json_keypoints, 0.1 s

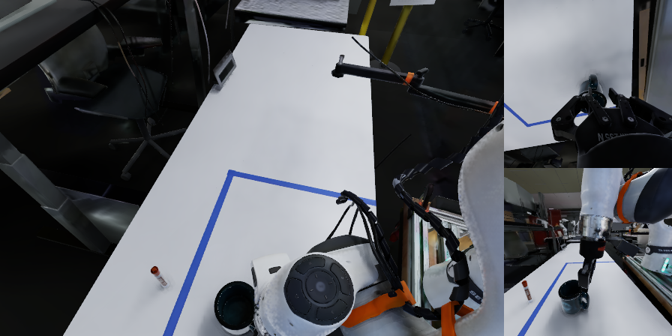R 396 237 139, 15 0 -99, 16 99 2, 45. Camera 381 341 774, 23 -59 -77, -93 -36 0
{"arm": {"points": [378.2, 237.2, 257.8, 391.0, 204.4, 138.5, 401.5, 268.9, 139.8]}}

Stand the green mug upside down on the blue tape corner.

{"arm": {"points": [369.8, 232.7, 245.0, 380.8, 197.0, 126.4, 395.2, 260.9, 126.5]}}
